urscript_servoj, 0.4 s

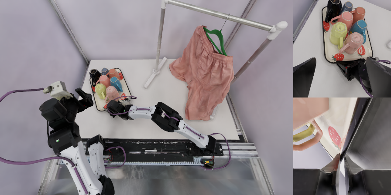R joints 68 150 114 -5 17 113, 265 319 18, 52 57 -63, -55 -34 -76, 8. L joints 28 29 56 -46 15 -7, 192 353 312, 92 19 -33, 27 -94 21, 83. Camera -112 16 856, 49 3 -87, 1 -100 -3
servoj([1.1830, 2.6190, 1.9898, -0.0800, 0.2930, 1.9698]) # right
rq_move(231) # right
servoj([0.4915, 0.5063, 0.9745, -0.8089, 0.2608, -0.1271]) # left
rq_move(0) # left

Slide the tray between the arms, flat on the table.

servoj([1.2269, 2.3605, 1.5705, 0.0561, 0.2755, 1.9361]) # right
rq_move(255) # right
